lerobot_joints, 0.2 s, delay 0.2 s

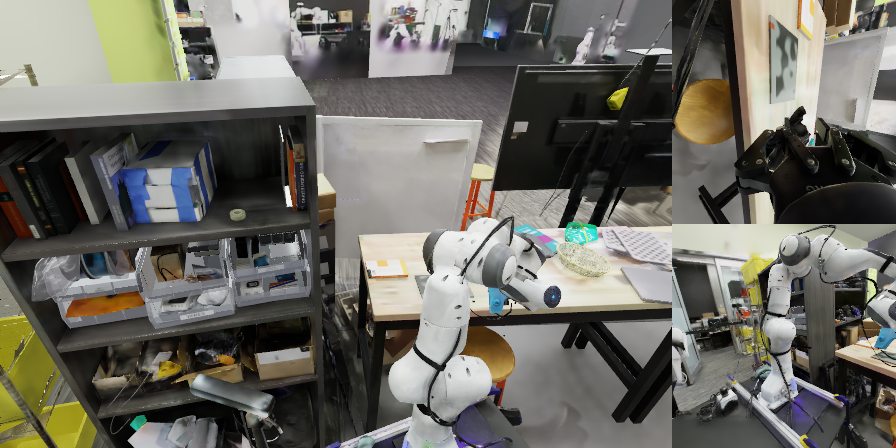R joints -19 11 -49 -132 95 131 -34, 347 -508 152, 80 -18 -58, 55 -18 82, 51. Camera -451 469 1129, 78 -32 -54, -37 -93 0
{"j1.pos": -19.0, "j2.pos": 11.3, "j3.pos": -49.0, "j4.pos": -132.1, "j5.pos": 95.1, "j6.pos": 130.8, "j7.pos": -34.5, "grip.pos": 57}

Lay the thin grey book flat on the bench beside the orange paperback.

{"j1.pos": -18.3, "j2.pos": 8.4, "j3.pos": -49.3, "j4.pos": -133.5, "j5.pos": 93.6, "j6.pos": 132.4, "j7.pos": -33.7, "grip.pos": 57}
